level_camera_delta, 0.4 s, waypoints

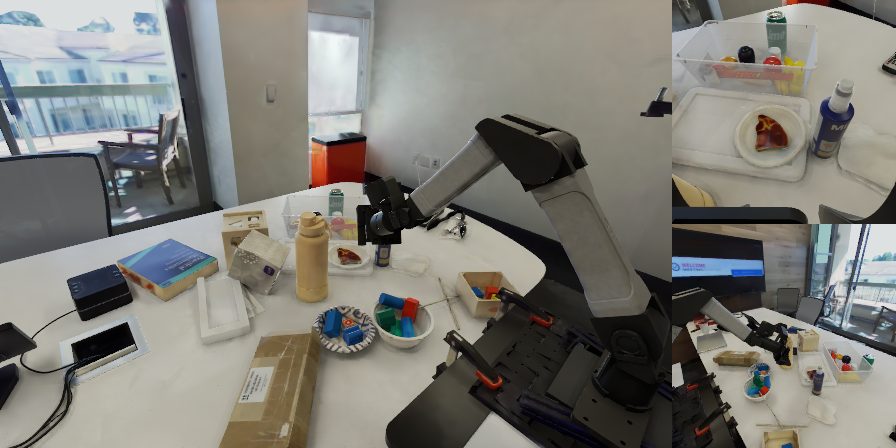R 113 450 766, -13 54 83, 99 2 14, 60. Camera 621, 1 46 89, 100 -3 0

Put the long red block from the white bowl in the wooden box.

R546510398451553505485
